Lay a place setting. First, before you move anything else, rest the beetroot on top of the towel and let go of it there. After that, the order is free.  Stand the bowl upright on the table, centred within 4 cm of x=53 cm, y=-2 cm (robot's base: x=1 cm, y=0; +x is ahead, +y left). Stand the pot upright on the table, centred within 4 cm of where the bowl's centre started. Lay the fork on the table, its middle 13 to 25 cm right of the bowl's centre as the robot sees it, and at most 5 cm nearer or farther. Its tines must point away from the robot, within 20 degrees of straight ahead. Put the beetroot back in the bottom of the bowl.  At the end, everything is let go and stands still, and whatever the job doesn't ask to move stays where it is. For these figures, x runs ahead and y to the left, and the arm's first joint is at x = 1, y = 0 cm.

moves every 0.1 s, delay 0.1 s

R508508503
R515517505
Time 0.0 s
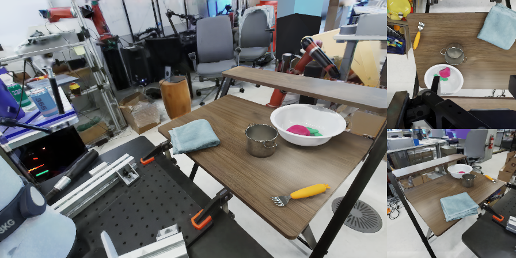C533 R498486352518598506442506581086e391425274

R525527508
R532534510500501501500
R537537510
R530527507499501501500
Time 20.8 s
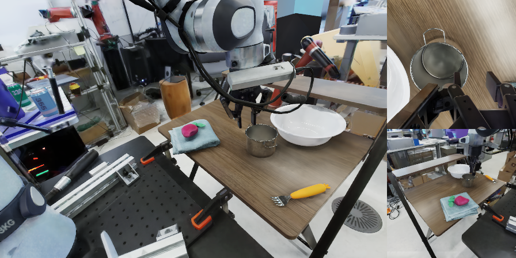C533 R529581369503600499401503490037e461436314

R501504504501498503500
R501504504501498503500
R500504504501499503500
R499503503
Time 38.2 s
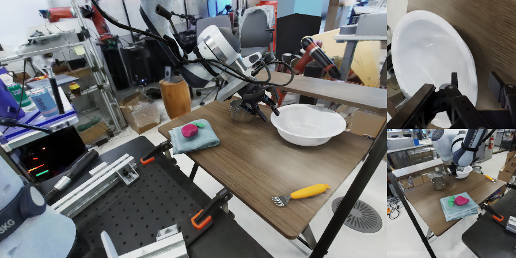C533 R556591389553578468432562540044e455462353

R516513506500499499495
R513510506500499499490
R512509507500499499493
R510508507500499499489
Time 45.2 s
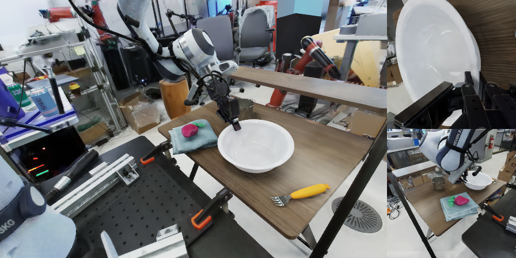C533 R524591380528576441471565570009e445459356

R476510492502504504490
R477510493502504504490
R478509493502504504490
R478509493503504503490
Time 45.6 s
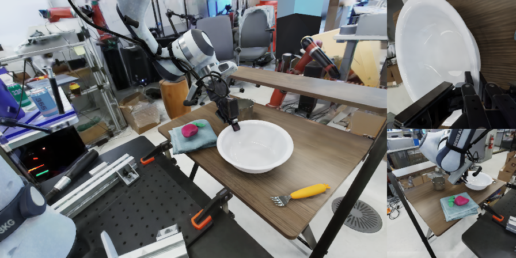C533 R523592379528576441471566570009e445459356

R479509493503504503490
R479509493503504504490
R478509493502504504490
R480509494503504504490
R484508496503503503490
R490506498503502502490
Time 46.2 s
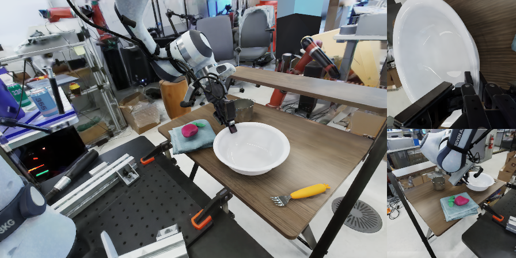C533 R520592378525576440471565570010e444458356

R496505501
R500504502
R501503502
R502503502
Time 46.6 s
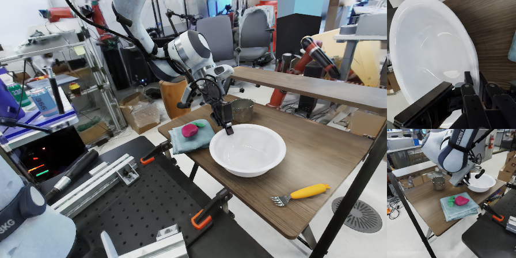C533 R517593377524577441471564572010e444457355

R502503502
R502503502
R502503502
R502502502
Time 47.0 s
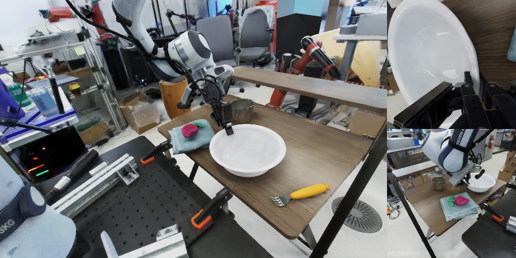C533 R517593377523578442471563572011e444457355

R502502502
R502502502
R502502501
R502501501
R502501501
R502501501
R502501501
R502501501
R502501501
R502501501
R502500501
R502500501499500500529
R502500500499500500529
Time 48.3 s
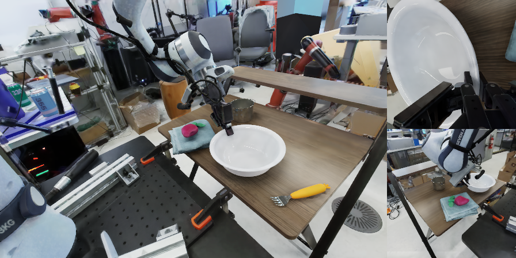C533 R517594378523578442471562573011e445457355

R502499500499500500529
R503496500499500500520
R503492501499500499512
R502491500
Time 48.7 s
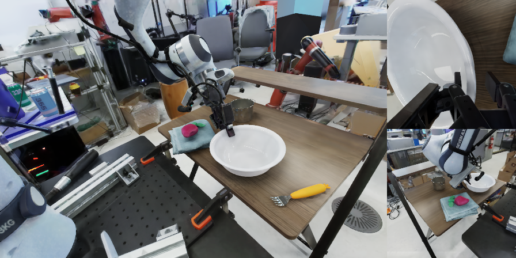C533 R518596378523578442471562573038e445458356

R501492498
R500493496
R499493496
R499494496
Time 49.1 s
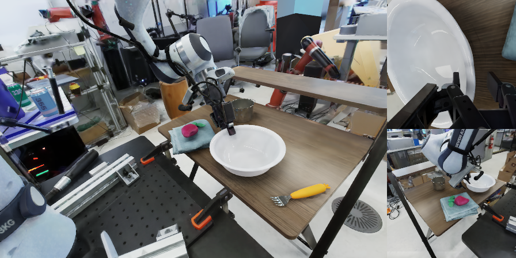C533 R518595378524578442471562573039e445458356

R500494497
R500496498
R500497499
R497491505
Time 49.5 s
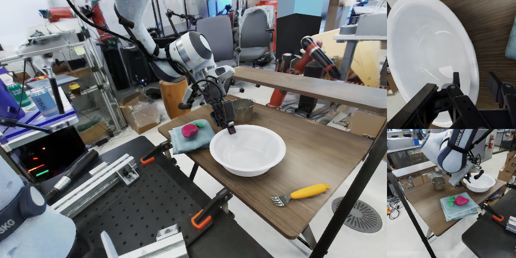C533 R518594378523578442472563572039e445457355

R494483511
R498477521502498501500
R504473530505497502500
R515477536512495506500
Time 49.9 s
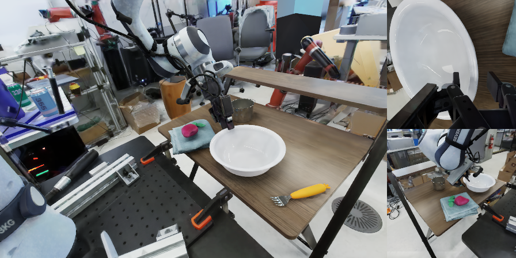C533 R518590381524578442472563573039e444455354

R522483538517492510500
R526489538522491513500
R530493538524490514500
R531494539525489515500
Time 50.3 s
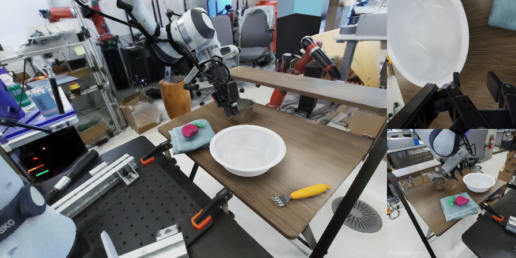C533 R524583391522587456463549579039e447452350

R530495541525488515500
R529495543525488515500
R528496542523489515500
R521499534518491511500
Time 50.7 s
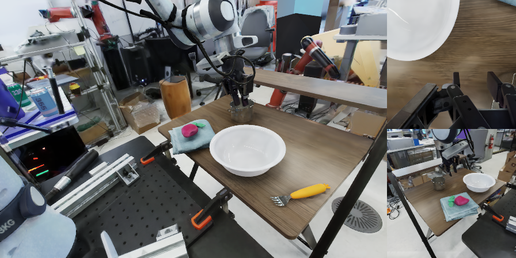C533 R533579401512597479449524583039e455450343

R520503532514493509500
R518508531512494507500
R516512531510495506500
R516513528509495506500
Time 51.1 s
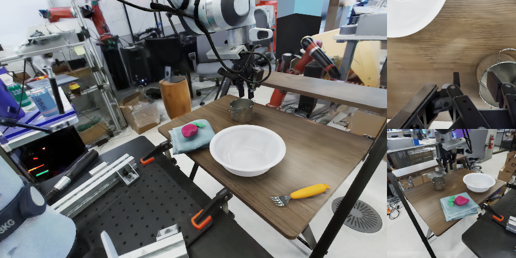C533 R538576407505600493443509582039e461452340

R514513523507496505500
R512514519505497504500
R510515516503498503500
R508516515503499503500
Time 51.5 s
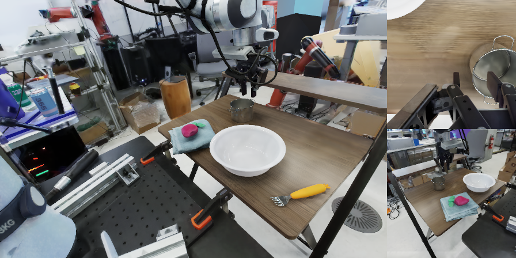C533 R542577411502600498440503580039e464455340

R508516515503499503500
R508516514502499503500
R508515512502499502500
R506513510502499502500
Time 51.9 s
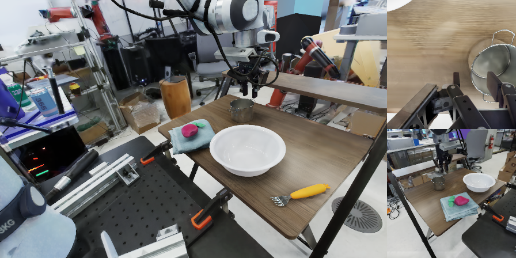C533 R543579414502600498440503580039e466458341

R505512509502499502500
R503510507502499502500
R503509507502499502500
R502509506502499502500
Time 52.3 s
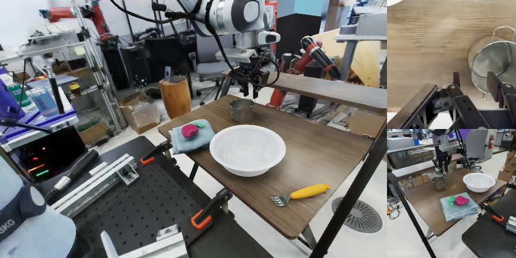C533 R544580414502600498440503580039e466459342

R502509506502499502500
R502509505502499502500
R502507504
R502504503
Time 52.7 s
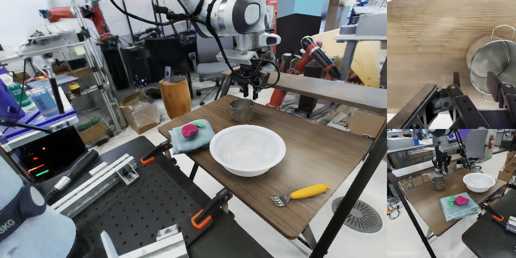C533 R544581415501600499440501580039e467461342

R501500502
R500498501
R499498500
R498498499
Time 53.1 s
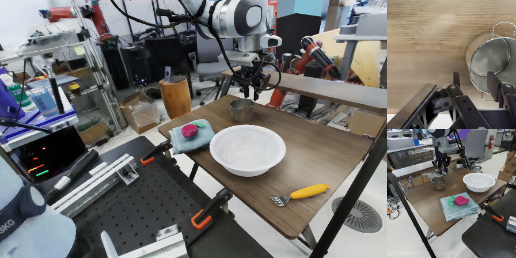C533 R545582416500600500439500580039e468462342

R498499498
R499499498
R499499498
R499499498
R499499498
R499499498
R497507497500503500500
R496516496500505500500
R496527496500506500500
R497536497500506499500
R501531499500505498500
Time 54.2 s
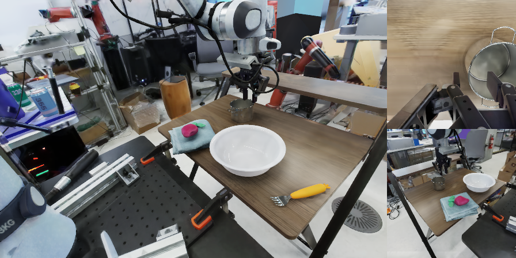C533 R543585415498600500441499581039e468463342

R503528500501504498500
R504523502501504497500
R506517503501503497491
R506513503501503497491
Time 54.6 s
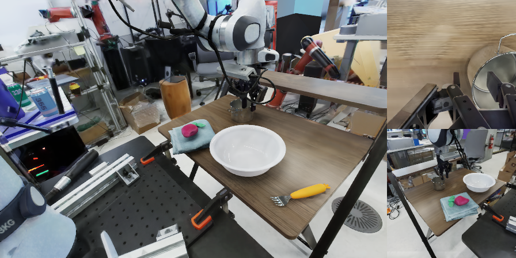C533 R542593414497600499442499581038e469466344

R507509504501503497487
R507507504501503497494
R507506504501503497489
R507506504501503497494
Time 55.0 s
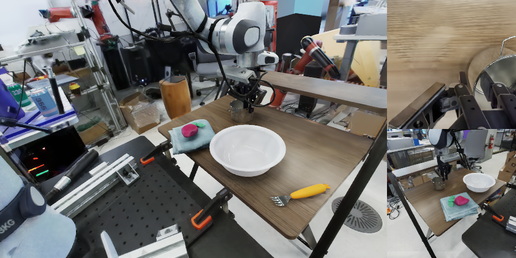C533 R542594414497600499442499581024e470467344

R507506504501503497476
R507506504501503497481
R506505504501502497482
R505504503500501498491
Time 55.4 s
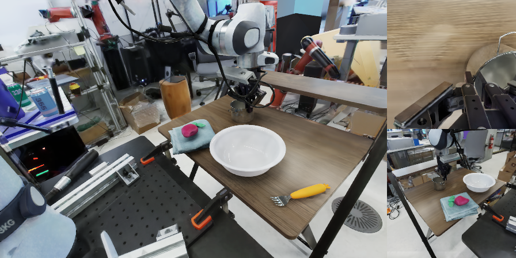C533 R542595415499600500443499582006e470468344

R503503501
R502503501
R501503500
R501503500
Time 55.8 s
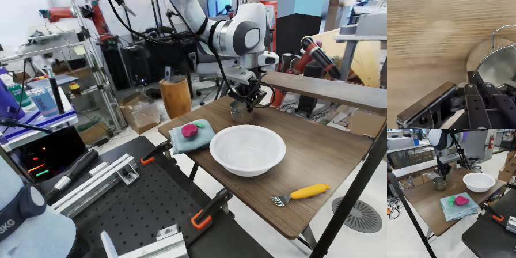C533 R543595415500600500444499583003e470468344

R500503500
R500503499
R500503499
R499495499
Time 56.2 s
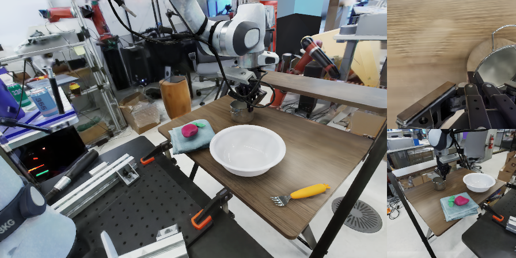C533 R544595416500600500444500583003e470468345

R499487499
R499480499
R499473499
R499474498
R498475497
R496477495
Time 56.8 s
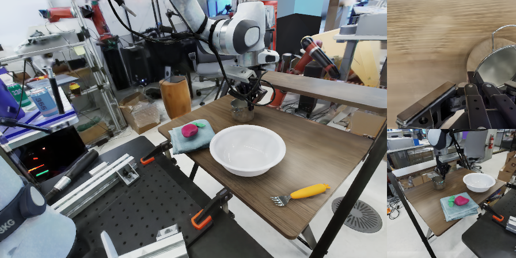C533 R544594416501600501444500583003e469468345

R495479495
R495482495
R495487495
R495494495
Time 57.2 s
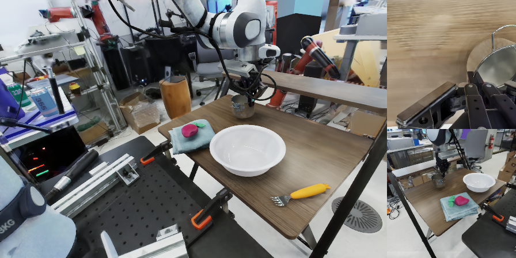C533 R545589416501600500444500583003e469466344

R495500495
R497503496
R498504499
R501502501
